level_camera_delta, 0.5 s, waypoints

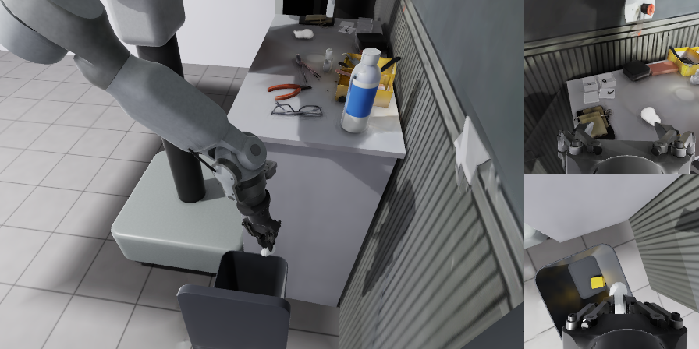R 16 697 430, 17 98 -5, 85 -18 -49, 15. L 44 262 1387, 71 57 -42, -52 1 -86, 89. Camera 477, 0 71 71, 100 0 0

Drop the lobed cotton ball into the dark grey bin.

R443608494485494514497
